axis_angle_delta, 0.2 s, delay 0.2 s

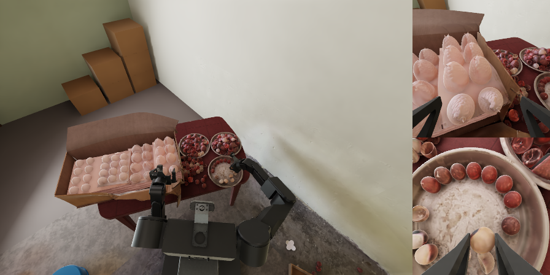R 540 -183 62, 29 47 -83, 76 -64 -10, 31. L 364 247 284, 93 2 -36, 3 -100 1, 99. Camera -110 -20 1204, 63 4 -78, 7 -100 1

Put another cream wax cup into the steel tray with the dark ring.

right position: -0.7 0.2 -2.3; rotation: -0.35 0.92 0.16 1.6; gripper: 2.6
